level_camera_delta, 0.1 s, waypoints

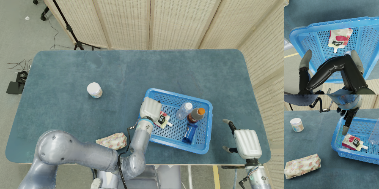R 366 696 85, -57 76 32, 0 -39 92, 103, tips -41 70 135, -47 164 138, -44 86 82, -52 85 64, -65 83 51. L 39 703 177, 30 95 -12, 38 0 93, 92, tips 33 70 134, 49 152 142, 48 82 96, 54 78 73, 64 80 57. Camera 846, 0 93 37, 100 0 0

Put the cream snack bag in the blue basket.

L360505444489454490509t500499500i500501500
